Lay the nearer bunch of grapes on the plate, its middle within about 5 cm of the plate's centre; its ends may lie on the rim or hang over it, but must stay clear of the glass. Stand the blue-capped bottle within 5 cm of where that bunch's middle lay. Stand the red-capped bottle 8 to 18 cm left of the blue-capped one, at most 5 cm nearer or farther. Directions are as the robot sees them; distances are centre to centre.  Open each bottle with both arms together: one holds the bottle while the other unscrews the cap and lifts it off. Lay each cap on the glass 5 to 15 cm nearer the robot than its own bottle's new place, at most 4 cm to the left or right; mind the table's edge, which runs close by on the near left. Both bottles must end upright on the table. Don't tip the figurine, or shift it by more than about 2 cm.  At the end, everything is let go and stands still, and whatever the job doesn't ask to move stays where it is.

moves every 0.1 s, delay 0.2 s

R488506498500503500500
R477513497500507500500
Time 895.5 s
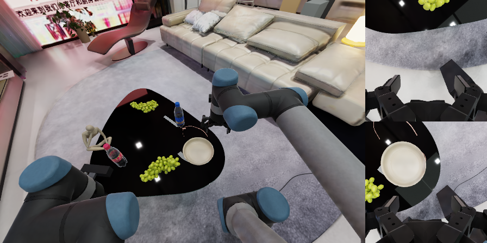C549 R529638348501600502599499486085 L422642276500600496599500487085

R457525494500513500500
R446532492499517500500
R435538489499519500500
R434539489499520500500
R433540489499520500500
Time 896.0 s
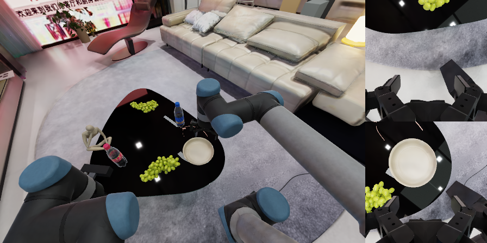C549 R510648345501600502595499467085 L422642276500600496599500487085

R434540489499520500500
R434540489499520501500
R434539489499520501500
R433539489499520501500
R433539489499520500500
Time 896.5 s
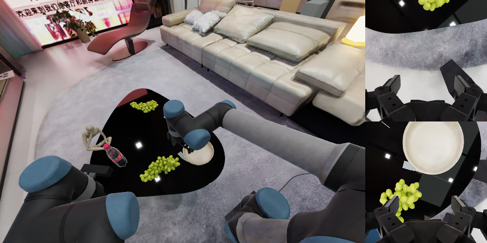C549 R483663341501600501582500442085 L422642276500600496599500487085

R435538490500520500500
R437536490499519500500
R450529492500515500500
R462522493499511500500
R482512496500506500500
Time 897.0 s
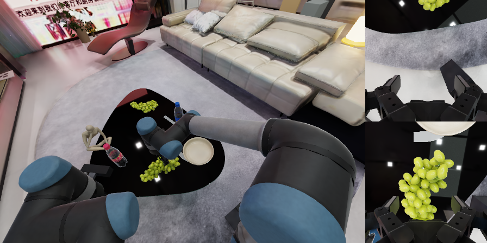C549 R451681336500600500558500419085 L422642276500600496599500487085

R493506498
hold
hold
hold
R500516501
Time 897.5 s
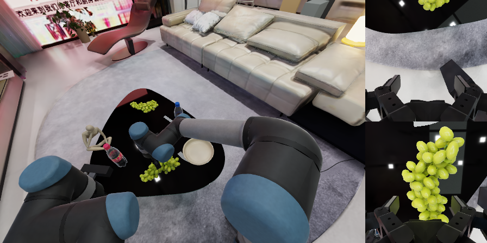C549 R447684336500600500554500416085 L422642276500600496599500487085

R499530502
R499543502
R500543501
R501538500
R501532500
R501520500
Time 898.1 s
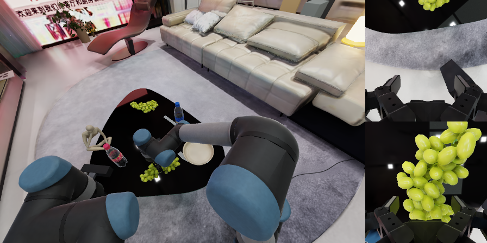C549 R446699336500600500554500416085 L422642276500600496599500487085

R501513500
R501506500500500500460
R502505500500500500460
R502503500500500500460
R501502500499500499460
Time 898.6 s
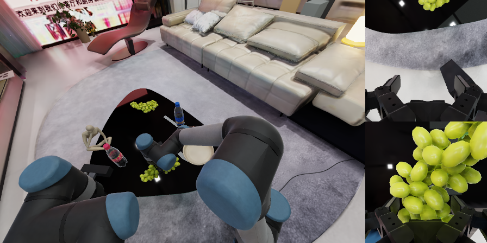C549 R446705336500600500554501416068 L422642276500600496599500487085

R501502500499500499460
R501502500499500499460
R502502500500500500460
hold
hold
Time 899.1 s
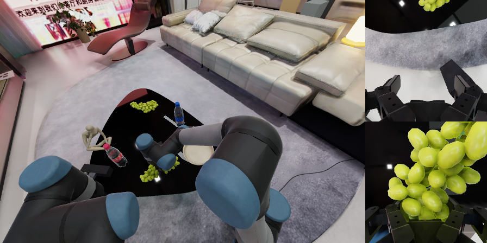C549 R446705336500600500554500416059 L422642276500600496599500487085

hold
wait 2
R500486500
R500471500
R512458506
R523456512
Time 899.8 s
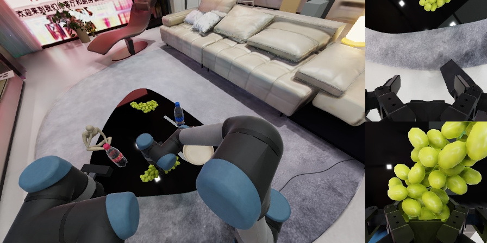C549 R447702336501600500554499416058 L422642276500600496599500487085

R543470521
R555485526
R565497530
R565498531
R565498531
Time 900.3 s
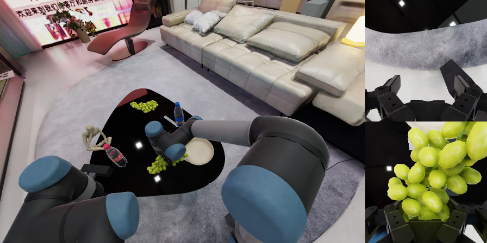C549 R466691345501600499554499416058 L422642276500600496599500487085

R564499531
R564499531
R563499530
R552499525
R541498520
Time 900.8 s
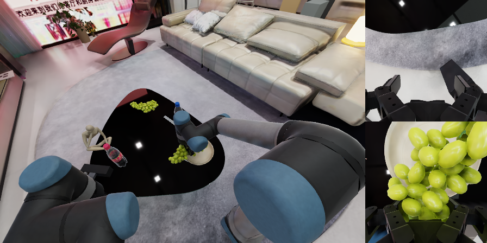C549 R496692359501600499554499416058 L422642276500600496599500487085

R520498511
R508497505
R499498501
R499498501
R499498501
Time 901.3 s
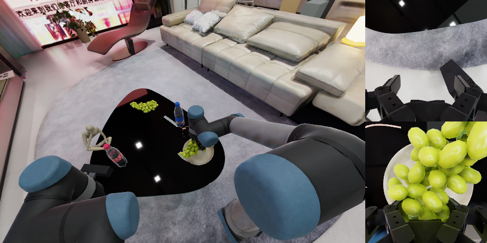C549 R506692364500600499554499416058 L422642276500600496599500487085

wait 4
R500505500
R500511500
R500515500
R500516500
R500512500500500500527
R500509499499500500527
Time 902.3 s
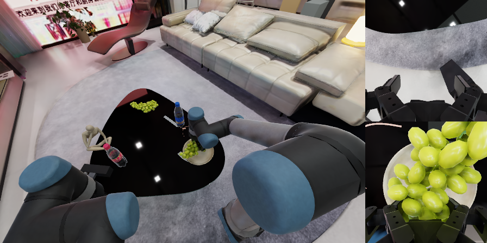C549 R506695364500600500554500416058 L422642276500600496599500487085

R500505499499500500527
R500504499499500500520
R500502500500500500507
R501502499
R501502499
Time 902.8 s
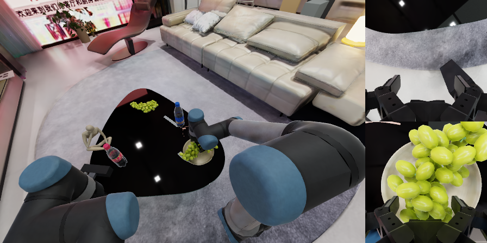C549 R505697364500600500554501416085 L422642276500600496599500487085

R501502499
hold
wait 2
R500487500500498500500
R500474500500497500500
R498451504500495500500
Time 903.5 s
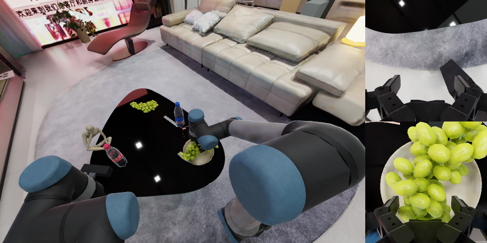C549 R505697364500600500554500416085 L422642276500600496599500487085

R497439507500494500500
R491442521500479500500
R486454530501466500500
R480467544501455500500
R479471547501455500500
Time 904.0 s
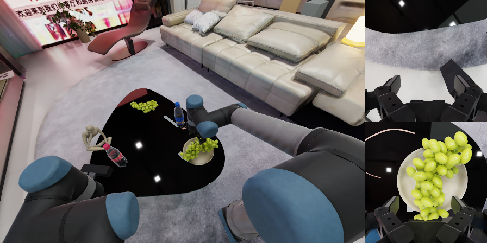C549 R504677368500600499568499426085 L422642276500600496599500487085

R477475552500454500500
R477475551500454500500
R477475551500454500500
R477475550500454500500
R476475551500454500500
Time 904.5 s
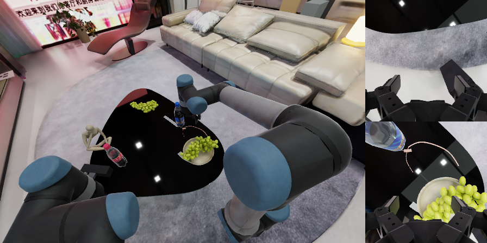C549 R494664390500600500599500489085 L422642276500600496599500487085

R476476551500453500500
R477477549500455500500
R478478547500456500500
R482482537500466500500
R486486528500474500500
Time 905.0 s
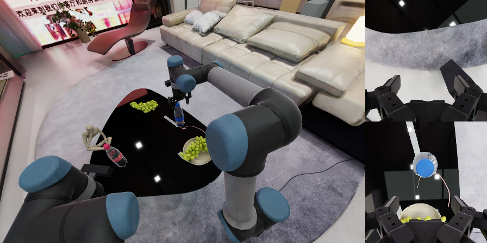C549 R483652415500600500578500563085 L422642276500600496599500487085

R492493513500488500500
R495497505500495500500
R498501499
hold
hold
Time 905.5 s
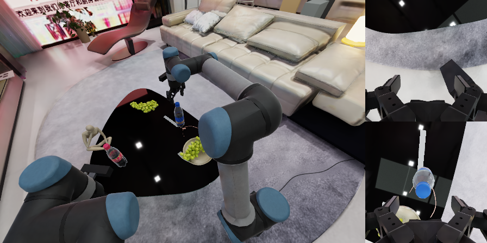C549 R479649422500600500562500578085 L422642276500600496599500487085

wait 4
R498507501
R496515501
R496519501500500500471
R497519500500500500471
R499514500500500500473
R500510499500500500488
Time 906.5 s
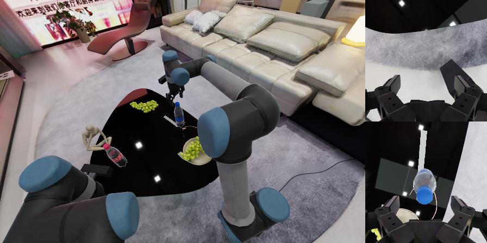C549 R478654422500600500562500578068 L422642276500600496599500487085

R500505499
R500504499
R500501500500500500460
R500500500500500500460
R500500500500500500460
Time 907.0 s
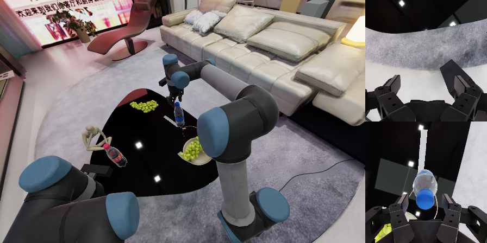C549 R478657422500600500562500578056 L422642276500600496599500487085

R501500500500500500460
R501500500500500500472
R501500500499500500472
R500489497499499500472 L502506507505502499500
R499479495500498500490 L505513514510504498500
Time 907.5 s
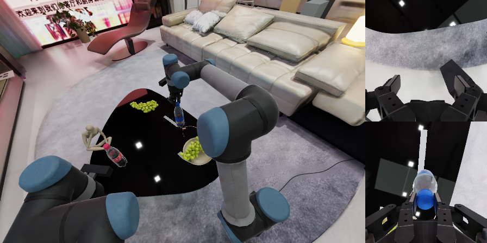C549 R478657422500600500562500578028 L422642276500600496599500487085

R494476483501496500490 L509524526518507497500
R489481472501496500490 L511529534523508496500
R483488454500495500490 L513534540528510494500
R480492444500494500490 L514535541529511493500
R477495435501494500490 L514536541529511491500
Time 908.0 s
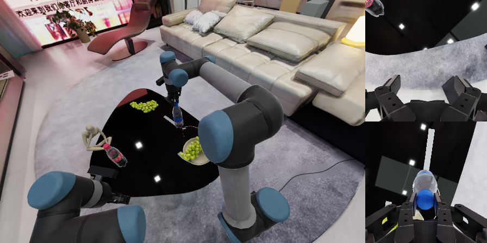C549 R474651413500600499558501581028 L426652287506597523597500477085

R476496434501494500490 L514537541528511491500
R475495433501494500490 L514537541527511489500
R476495434501494500490 L515536541527511489500
R476496434501494501490 L514536541526511487500
R476496434501494501490 L515537540526511487500
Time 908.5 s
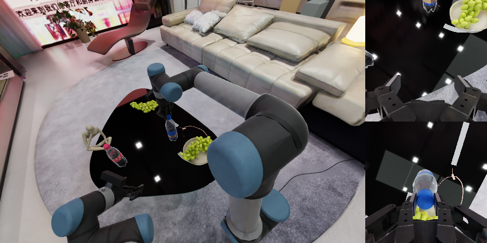C549 R465650386501600499551501586028 L431667304524578557592500462085

R475496434501494501490 L514536538525510486500
R475496434501494500490 L514534536524510487500
R477500438501495500490 L510526529518508489500
R479502441501495500490 L507521522513506491500
R484506455501496501490 L503509511506503495500
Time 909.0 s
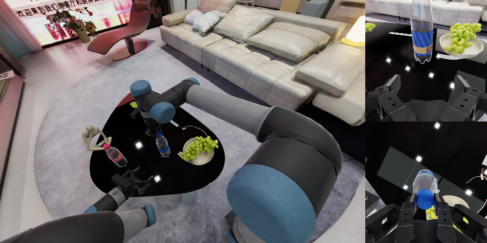C549 R453651353501600499542501591028 L438684323549541577584500446085

R488507466501496501490 L501505505503501498500
R494504484
R498499493
R500496500
R500496500
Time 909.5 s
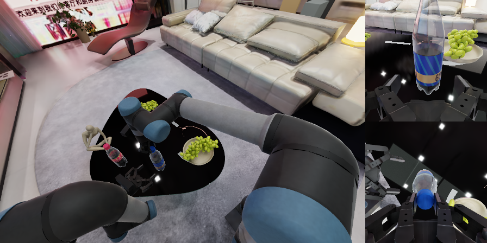C549 R448654339501600499537500593028 L439686326553534578583500444085

R500496500
R500496501
R500497501
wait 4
R500503500 L506499509
R500506500 L512498518
R500508500 L517498525
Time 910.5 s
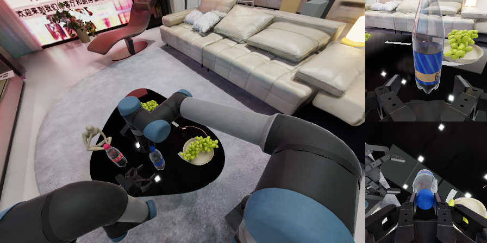C549 R448653339500600500537500593028 L439686326553534578583500444085

R500509500 L518498525
R501508500 L516500523
R501506500 L514501520
R501504500 L513502518
R500503500 L513500518
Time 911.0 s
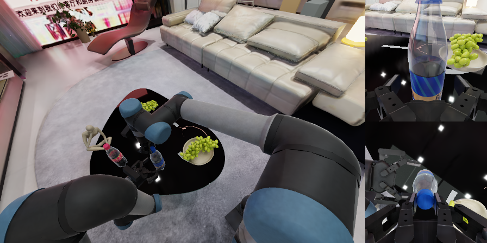C549 R448655340500600500537500593028 L446686336553534578583500444085

R500503500 L509500513
R500502500 L505500507
L502502502500500500460
L502502502500500500460
L501502502500500500460
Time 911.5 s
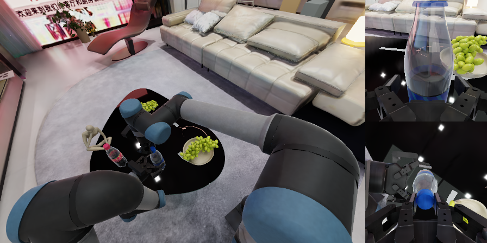C549 R448656340500600500537500593028 L450686342553534578583500444084

L501501501500500500460
L501501500500500500460
L500501500500500500460
L500501500500500500460
hold
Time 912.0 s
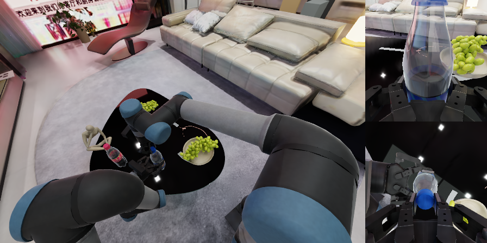C549 R448656340500600500537500593028 L450686343553534578583500444059

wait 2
R500500499500493500490
R500500499500485500490
R500499500500472500490
R500499500500464500490
R500499500500455500490
R500499500500451500490
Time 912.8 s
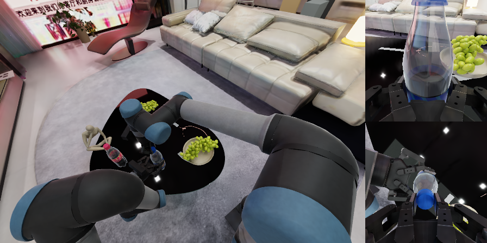C549 R448656340500600500510500600028 L450686343553534578583500444059

R500498500500448500490
R500497500500447500490
R500496500500449500490
R500494500500451500490
R499493500500455501490
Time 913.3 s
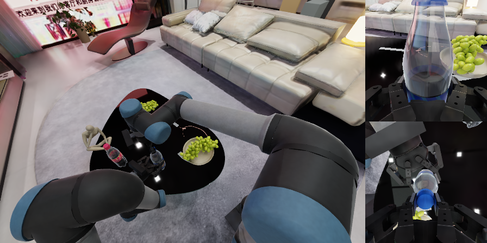C549 R448656340501600500435501576028 L450686343553534578583500444059

R499492500500457501490
R500491500501465501490
R500490500501470500490
R500488500501479500490
R499486500500484500490
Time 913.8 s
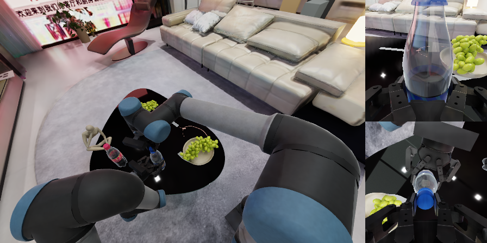C549 R448654339500600499404501528028 L450686343553534578583500444059

R499487501500493501490
R499489501500497501490
R500493500
R500495500
R500496500
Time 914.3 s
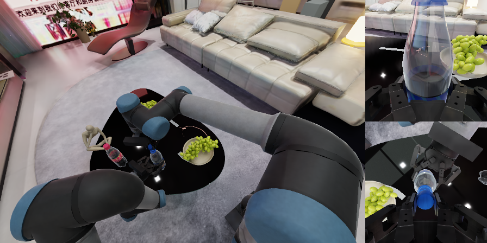C549 R448650340500600499401500511028 L450686343553534578583500444059

R500497500
R500497500
R500497500
hold
hold
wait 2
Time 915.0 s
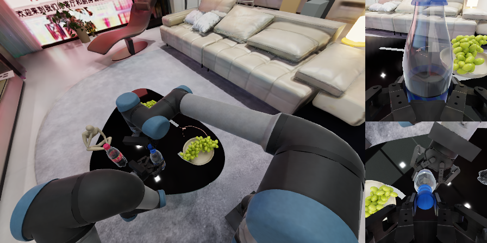C549 R448649339500600500401500511028 L450686343553534578583500444059

R507500490 L499500499500500500526
R514500479 L499500498500500500526
R525505461 L490500486500499500526
R531509452 L482499475500497500520
R530527453 L462499464500493500509
R524541462 L450498463500491500500
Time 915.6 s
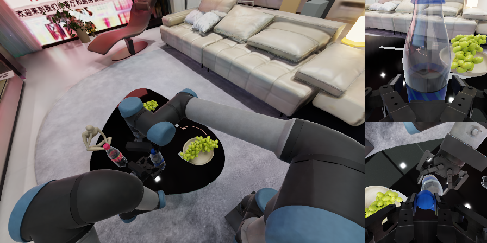C549 R456650328500600500401500511028 L447687338552534578583499445084

R513561478 L431497476500486501500
R507569489 L423496492501483501500
R502575497 L416496504501480501500
R501576498 L416498505501480500500
R500573499 L418498504500481500500
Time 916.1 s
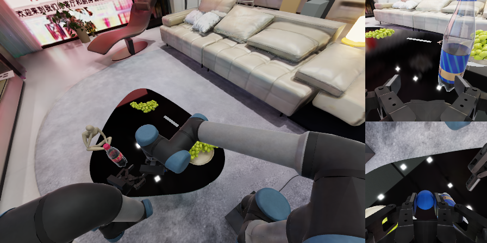C549 R462675319499600500401499511028 L418687329533535588593500464084

R501571499 L419499504501482500500
R501556499 L435499503500485500500
R502544498 L450500503500488500500
R501530499 L475499502500494500500
R502526498 L488498501
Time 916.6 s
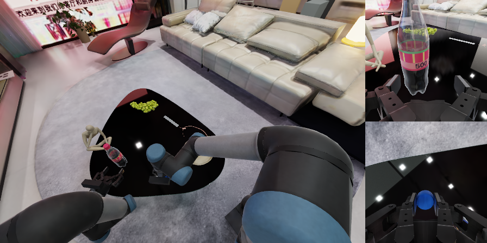C549 R462702319499600500401499511028 L386687330510535593599499490084

R501517499
R502511498
R501506499500500499525
R501506498500500499525
R501505499500500499525
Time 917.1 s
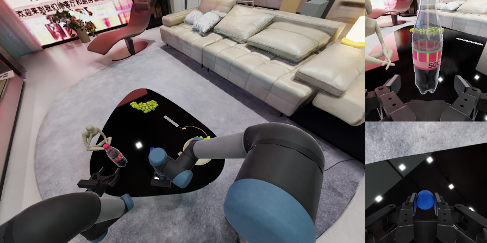C549 R462708319499600500401499511028 L383686330508534594600500491084

R501503499500500500517
R502503499
R502503499
R501502499
hold
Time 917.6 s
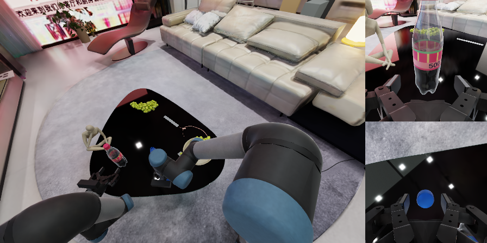C549 R462709318499600500401499510052 L383686330508534594600500492084

hold
R501487500 L501500515
R501473500 L503500529
R500448501 L504501540
R499434501 L505501540
R499421501 L504501536
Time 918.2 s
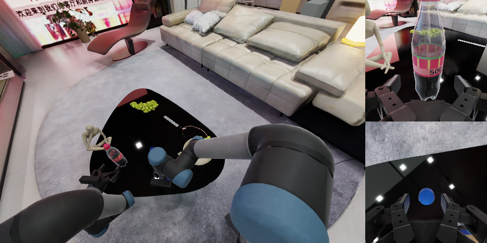C549 R463701318500600500401500511052 L384686338508534594600500492084

R499420501 L504501532
R499418501500512500500 L503502519
R499418501500525500500 L503502510
R500421500500535500500 L502501503499500500460
R500423500501535501500 L502501504500500500460
